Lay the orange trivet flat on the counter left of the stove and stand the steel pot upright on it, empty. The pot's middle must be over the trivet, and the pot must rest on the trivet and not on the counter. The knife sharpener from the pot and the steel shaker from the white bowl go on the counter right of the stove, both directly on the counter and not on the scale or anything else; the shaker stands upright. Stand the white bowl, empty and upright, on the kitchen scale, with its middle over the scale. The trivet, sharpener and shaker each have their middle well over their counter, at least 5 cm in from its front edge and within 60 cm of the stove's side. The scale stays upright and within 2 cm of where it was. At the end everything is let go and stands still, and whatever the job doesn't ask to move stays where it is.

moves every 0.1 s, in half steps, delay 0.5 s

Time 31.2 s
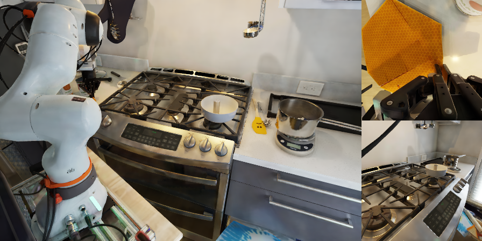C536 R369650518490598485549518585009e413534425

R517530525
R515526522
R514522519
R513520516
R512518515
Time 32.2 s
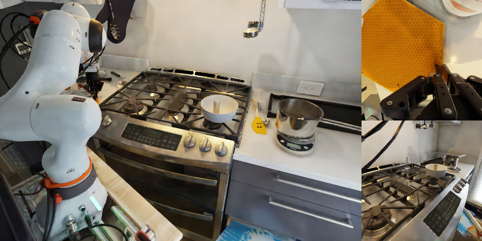C536 R371654522489598485549518585009e413540428

hold
R497496501
R498494499
R499496497
R499498497
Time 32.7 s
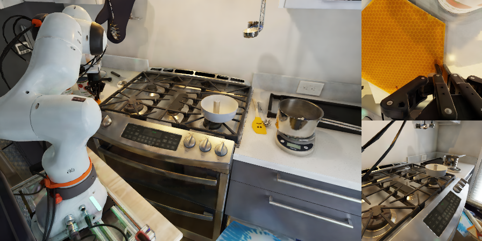C536 R373656523491598485549518585009e413542429

R501498496
R501498496
R501498496
R501498496
R501498496
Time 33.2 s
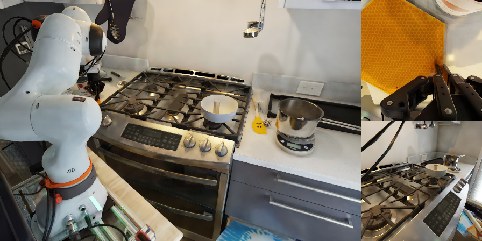C536 R373656524492599485549517586009e412543429

R501498496499500502521
R501498496499500502521
R501498496499500502521
R501498496499500502511
R501498496
R501498496
R501498496
R498498496
R498498496
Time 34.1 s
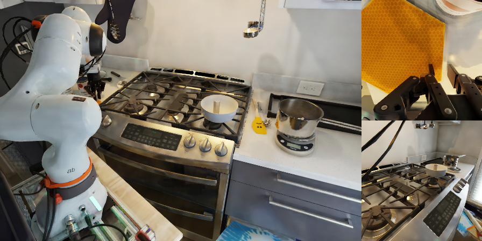C536 R373656524492599485549517586029e412543429

R497498498
R497498498
R497498498
R500460500
R506420502
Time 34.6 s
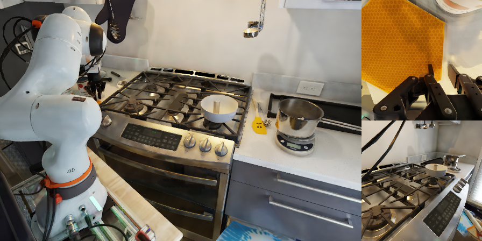C536 R373656524492598485549517585030e412542429

R528388494
R547370488501496498500
R567390475502494497500
R578418465501492496500
R582446458501492496500
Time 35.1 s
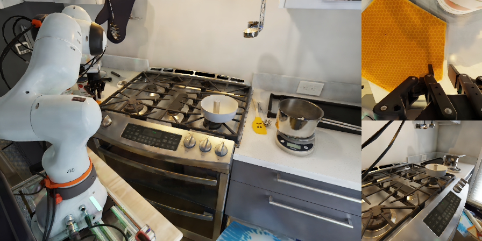C536 R373654524491598484549518585030e413541428

R581460457499492497500
R581464457502492497500
R579462461502490497500
R579462463504490498500
R581464467505490496500
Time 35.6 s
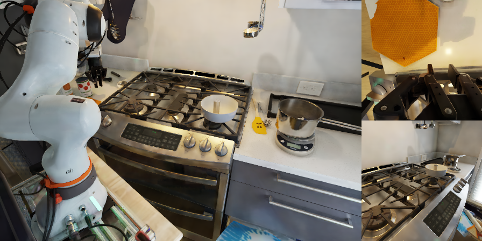C536 R382634522493599485548516586030e417528422

R583468468507490497500
R585474470507490497500
R587478473507490497500
R589482474508490496500
R591486478508490496505
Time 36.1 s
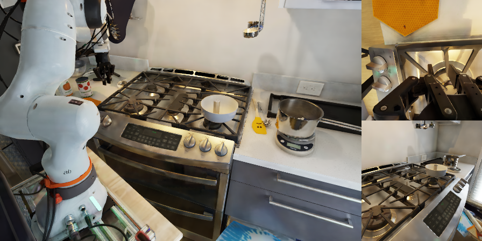C536 R400626514497599484545516588030e423517414

R593488479509490497505
R593490482511490495505
R594490481509490494500e504472464
R594490481509490494500
R590490483509488494500
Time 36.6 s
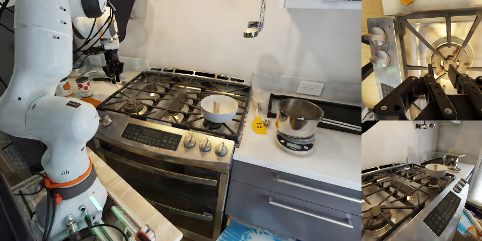C536 R415621507499599483541516590030e427510407

R589488484509488494506
R591488486508488496506
R594488485509488494500
R595488486509488494500
R598490486509488494500
